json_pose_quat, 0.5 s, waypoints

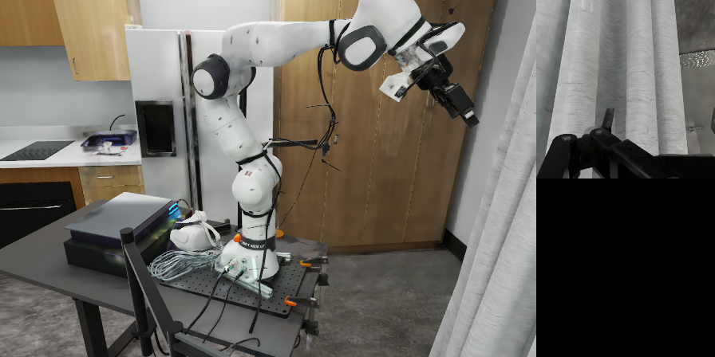R 521 -88 610, 63 14 -76, -21 98 0, 88. Camera 349 -938 769, -30 88 -37, 95 32 0
{"arm": {"position": [0.521, -0.088, 0.610], "rotation": [0.343, -0.100, 0.933, 0.038], "gripper": 0.088}}

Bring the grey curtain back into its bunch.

{"arm": {"position": [0.525, -0.089, 0.610]}}
